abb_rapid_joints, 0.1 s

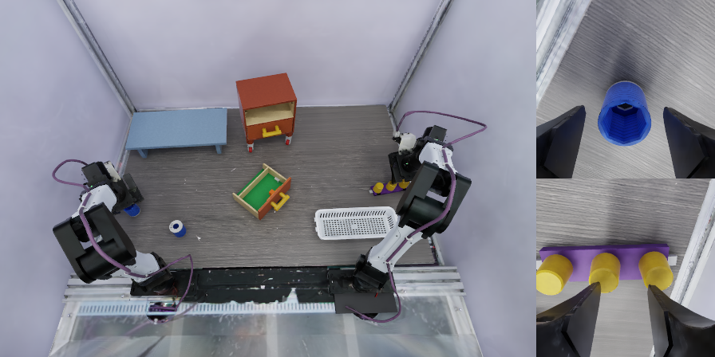R joints -31 105 74 -41 -11 -38, 335 -486 65, 37 1 -93, 16 -99 5, 41. L joints 32 82 43 -20 -1 0, 257 468 50, 43 28 -86, 54 -84 0, 72. Camera -164 -24 929, 51 0 -86, -1 -100 -1
T_ROB_R: MoveAbsJ [-31.1,104.7,74.0,-40.8,-11.2,-38.2], vmax, fine, tool0;
T_ROB_R: g_MoveTo 40.7;
T_ROB_L: MoveAbsJ [32.3,82.0,42.8,-20.2,-0.5,0.2], vmax, fine, tool0;
T_ROB_L: g_MoveTo 71.5;

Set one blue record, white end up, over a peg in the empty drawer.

T_ROB_R: MoveAbsJ [-30.3,104.2,74.4,-42.8,-13.0,-37.5], vmax, fine, tool0;
T_ROB_R: g_MoveTo 40.2;
T_ROB_L: MoveAbsJ [32.4,82.2,43.5,-21.0,-0.2,0.2], vmax, fine, tool0;
T_ROB_L: g_MoveTo 72.0;
